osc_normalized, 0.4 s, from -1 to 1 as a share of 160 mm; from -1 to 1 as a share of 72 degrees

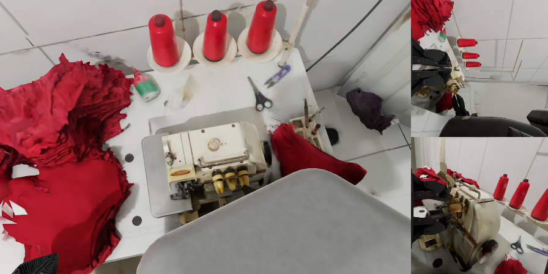R 213 -81 181, 75 54 -39, -13 -47 -87, 25. L 148 291 324, 64 -76 -9, -77 -64 0, 0. Camera 148 31 856, 29 -6 -95, -19 -98 0

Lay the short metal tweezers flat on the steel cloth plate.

[-0.058, -0.001, 0.037, 0.000, 0.000, 0.000, 0.47, 0.000, 0.000, 0.000, 0.000, 0.000, 0.000, 1.00]
